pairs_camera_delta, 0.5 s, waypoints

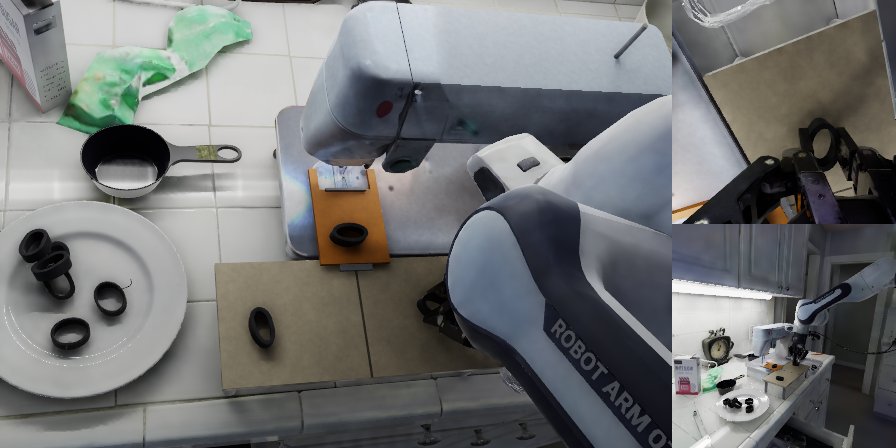R 104 83 690, -37 40 84, -20 85 -49, 23. Camera 709, 25 -43 -87

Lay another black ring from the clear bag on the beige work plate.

position x=-2 y=+4 z=+6 rotation rx=+0.6 ry=-0.2 rz=+0.4 grip=+13
